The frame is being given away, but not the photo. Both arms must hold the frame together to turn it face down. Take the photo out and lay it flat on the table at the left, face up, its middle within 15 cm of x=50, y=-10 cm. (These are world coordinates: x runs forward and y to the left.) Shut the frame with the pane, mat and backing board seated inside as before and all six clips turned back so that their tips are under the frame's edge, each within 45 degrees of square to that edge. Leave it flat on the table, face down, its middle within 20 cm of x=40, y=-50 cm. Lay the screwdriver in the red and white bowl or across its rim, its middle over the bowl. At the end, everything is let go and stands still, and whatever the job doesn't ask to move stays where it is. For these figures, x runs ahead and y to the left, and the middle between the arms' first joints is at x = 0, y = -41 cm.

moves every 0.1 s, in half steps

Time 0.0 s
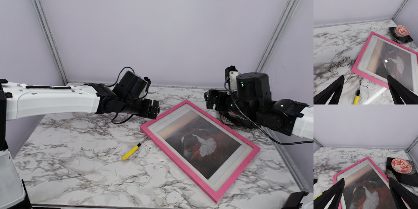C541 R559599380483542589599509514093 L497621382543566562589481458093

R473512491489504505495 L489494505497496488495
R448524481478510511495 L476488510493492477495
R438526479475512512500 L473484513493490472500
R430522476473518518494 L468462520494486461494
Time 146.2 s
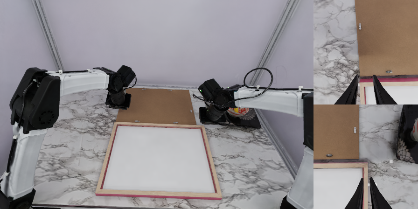C541 R562644386504591541600496498014 L463645406497591541600507493033

R510480430486500507493 L511478410476502496500
R511484428483500506493 L506480403474500497500
R516490414478502506500 L506482390470500499500
R512488429483502506500 L507480410477500498500
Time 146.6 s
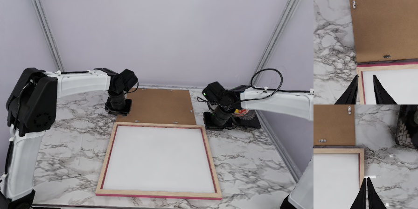C541 R565644376504595531600497498004 L465646394496595530599507490033

R509492433487502506500 L508480407474500497508
R507496437490500507500 L506482403472500498508
R509504427488500508500 L505484388468500498506
R504498445493500508500 L503482407473500500500
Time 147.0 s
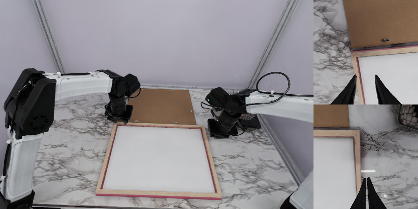C541 R568646366503598522600497498004 L466647383496598518599506488041

R498504454500502509496 L504484404475500499500
R493512459505502511500 L503488403475498499500
R490520458508502512500 L501492397473498500500
R483524466514502515500 L503498398477498498500
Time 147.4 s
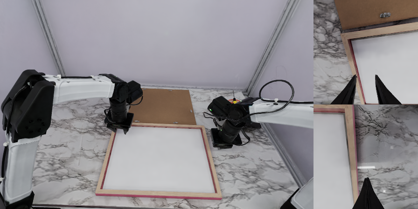C541 R569651357503599517600497499000 L468649371495600507599506486041

R476522483520502517500 L505502411483498497500
R473520491522502518500 L502504421487496497500
R474510502521502516500 L503496447493496495500
R476496514520502514500 L508494462496496493500
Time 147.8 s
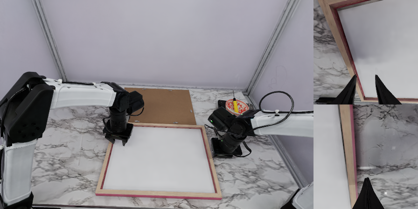C541 R569657352501598519600499499000 L467652361493600500599507485041

R477484520518502514500 L508494471501496493500
R479482521517502512500 L508496471501496493500
R484482517513502509500 L508494471501496493500
R486482516513502509500 L508492476501496493500
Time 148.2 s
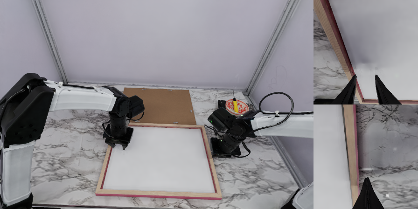C541 R568657353499598521600501498000 L468655357493600499599507486041

R486482513512500507500 L507490479501496493500
R488484512511500508500 L507490479501498493500
R493490508507500505500 L506490477501498493500
R499498503 L506486481502498495500
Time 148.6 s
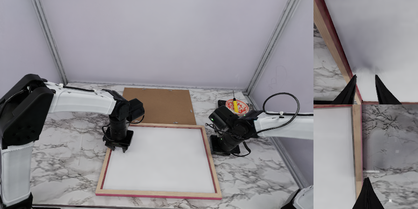C541 R566654354495596526600505498000 L468657355493600500599507486041

R502504499 L506482486502498495500
R502504499 L506480490502496495500
L503480492500496496500
L503480492
